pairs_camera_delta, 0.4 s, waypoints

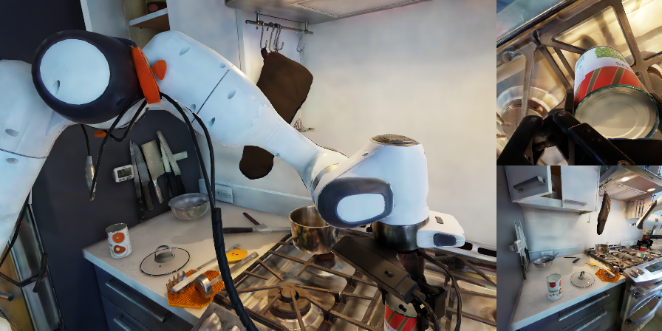R 295 279 564, 21 93 30, -41 -20 89, 73. Camera 568, -8 -96 -26

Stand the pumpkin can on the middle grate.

rotation rx=-0.1 ry=+0.0 rz=+0.0 grip=+15
